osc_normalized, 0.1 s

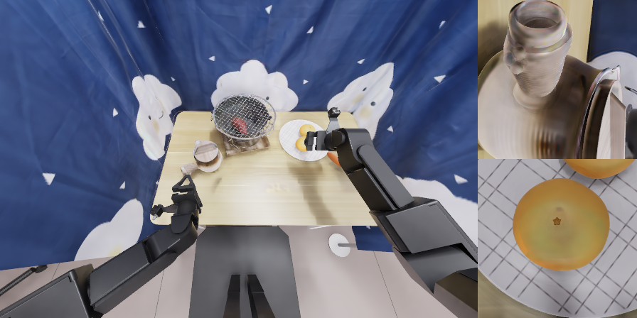R 549 -289 153, 53 -1 -85, -2 -100 -1, 95. L 395 193 129, 91 14 -39, 38 6 92, 68. Base. Camera 219 23 638, 48 -1 -88, -2 -100 0

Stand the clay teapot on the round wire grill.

[0.000, 0.000, 0.000, 0.000, 0.000, 0.000, -0.92, 0.026, 0.020, 0.009, 0.001, -0.009, -0.014, -0.40, 0.000, 0.000, 0.000]
